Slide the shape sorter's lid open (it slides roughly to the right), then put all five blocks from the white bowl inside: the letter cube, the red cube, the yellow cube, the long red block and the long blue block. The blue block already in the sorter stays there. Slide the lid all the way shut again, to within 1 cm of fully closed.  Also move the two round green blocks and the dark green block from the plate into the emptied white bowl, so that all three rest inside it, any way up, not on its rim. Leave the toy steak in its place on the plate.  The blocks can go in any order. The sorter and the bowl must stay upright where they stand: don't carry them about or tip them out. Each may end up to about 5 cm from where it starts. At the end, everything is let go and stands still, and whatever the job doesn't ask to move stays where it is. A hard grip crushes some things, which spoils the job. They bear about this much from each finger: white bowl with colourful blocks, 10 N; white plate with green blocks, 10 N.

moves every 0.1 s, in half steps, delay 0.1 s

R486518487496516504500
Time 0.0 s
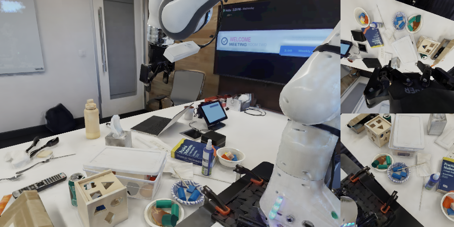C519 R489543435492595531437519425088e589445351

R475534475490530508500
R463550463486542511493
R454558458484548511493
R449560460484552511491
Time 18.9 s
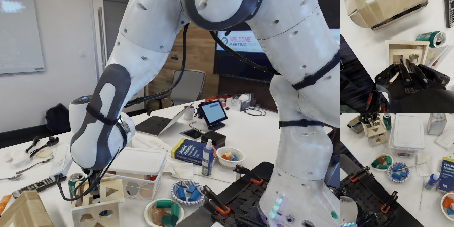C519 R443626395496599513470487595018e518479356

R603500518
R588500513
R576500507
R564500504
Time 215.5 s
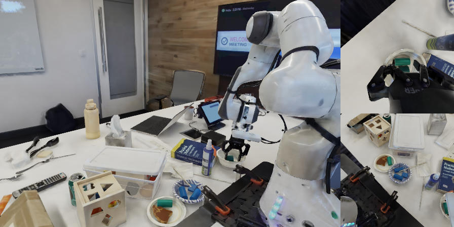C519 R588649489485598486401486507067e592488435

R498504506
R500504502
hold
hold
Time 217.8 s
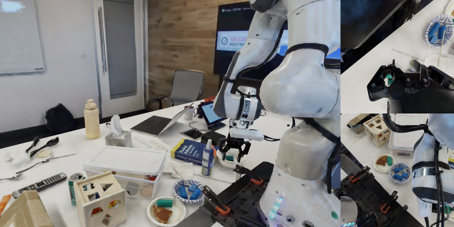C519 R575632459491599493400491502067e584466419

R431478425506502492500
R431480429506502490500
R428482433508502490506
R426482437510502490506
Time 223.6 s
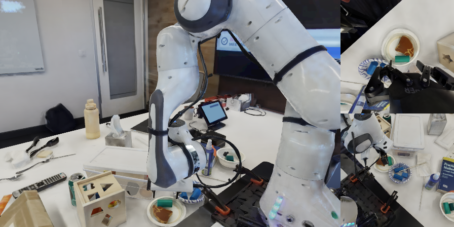C519 R500646414494598518400495498083e520484390

R496528510
R496528512
R496528512
R496528512506502502500
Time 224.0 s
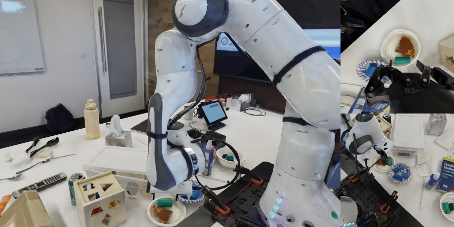C519 R500649414495598517400495497083e519486391

R496526512506502502500e484534507
R496528512506500502500
R496528512506500502500
R496526510506500502500
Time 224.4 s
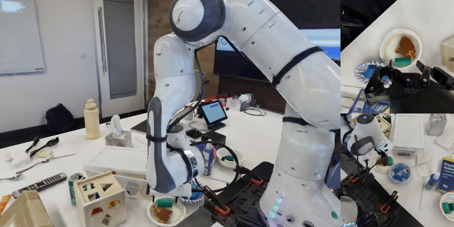C519 R500651414495598517400495498083e518489392

R496522510506500502500
R496516508506500504500
R496512508506500504500
R498510508e492514500
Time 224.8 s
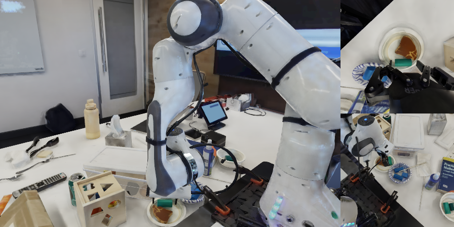C519 R500653415495598518400495498083e517491392

R498508508e494512500
R500506508
R502506504
R500504500
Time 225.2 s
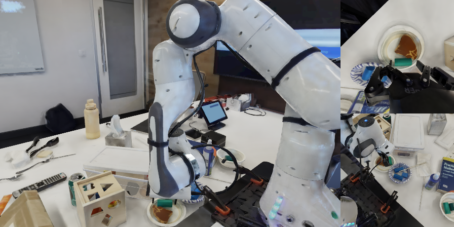C519 R499654416494598519400494498083e517492393

hold
hold
hold
hold
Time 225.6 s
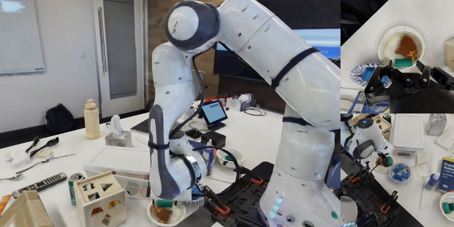C519 R499655415493598520400494498083e516493392

hold
hold
hold
hold
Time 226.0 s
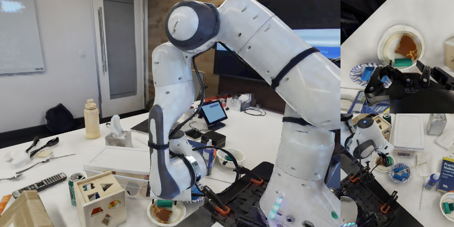C519 R499655416493598520400494498083e516493392

hold
R500500498498500498460
R500500498498500498460
R500500498498500498460
R502500498498500498460
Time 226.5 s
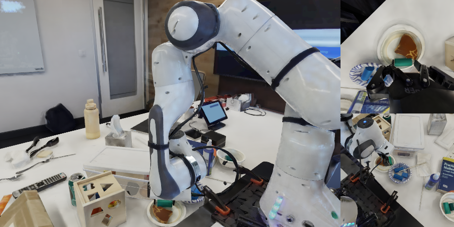C519 R499654416493598521400494498070e516493392

R502500498498500500460
R502500498498500500460
R502500498498500500460
hold
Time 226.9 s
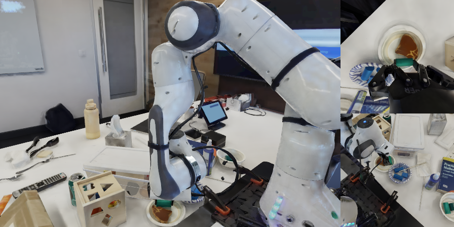C519 R499654416493598521400494497060e516493392

hold
hold
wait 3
R504494496498500498490
R506488492
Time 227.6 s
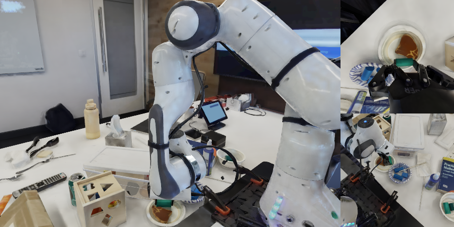C519 R499654416494598520400494498060e516492392

R511454484
R515418479
R523384479
R529362479504500502490
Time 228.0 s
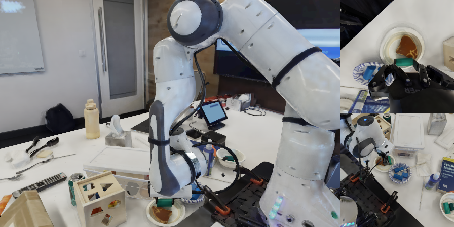C519 R500651414494598518400495498060e518488391

R552378494500498500490
R576404511498498498490
R593436529494496496490
R599458540494496496490
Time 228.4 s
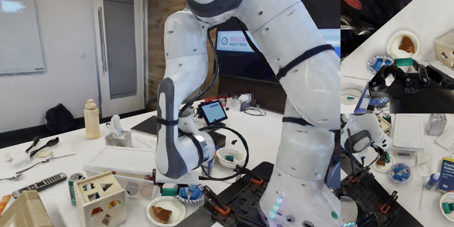C519 R506637413494598517400495498060e527475389

R596470544494494498490
R591474541494494498490
R585476539494494500490
R581474537494494500490
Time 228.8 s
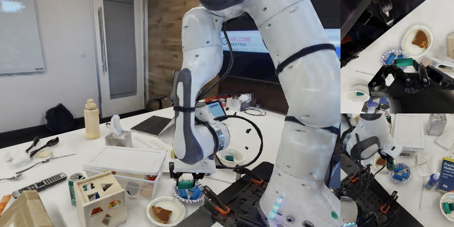C519 R521635420497599512400498498060e536470398

R579474537494494500490
R579472539494492500490
R580472543494492500490
R582472547496494500490
